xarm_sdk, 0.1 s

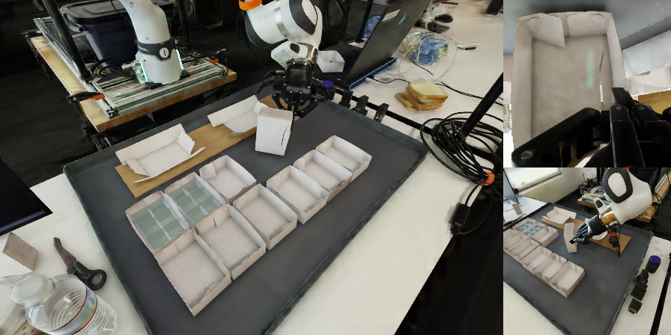R 589 74 78, 48 -67 -57, 82 57 1, 2. Camera 919 -362 469, -52 47 -72, 66 75 1
arm.set_servo_cartesian([588.5, 73.8, 77.8, 179.4, 55.4, 124.6])
arm.set_gripper_position(21)

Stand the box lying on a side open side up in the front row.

arm.set_servo_cartesian([584.8, 72.9, 111.9, 180.2, 54.8, 125.2])
arm.set_gripper_position(2)
